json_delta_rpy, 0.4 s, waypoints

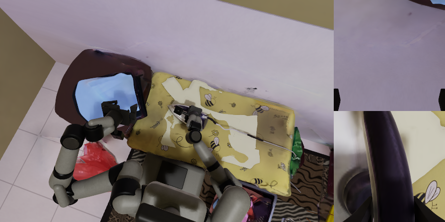R 462 29 112, 50 21 -84, 86 -9 49, 32. L 293 295 449, 77 1 -64, -12 99 -12, 85. Camera 119 58 1181, 27 9 -96, 33 -94 0

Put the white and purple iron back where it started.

{"right": {"position": {"x": 1.9, "y": -7.1, "z": 33.9}, "rotation": {"roll": 0.3, "pitch": -0.2, "yaw": -0.9}, "grip": 0.00}, "left": {"position": {"x": 25.3, "y": 47.3, "z": -7.2}, "rotation": {"roll": -10.9, "pitch": -0.4, "yaw": 8.3}, "grip": 0.84}}
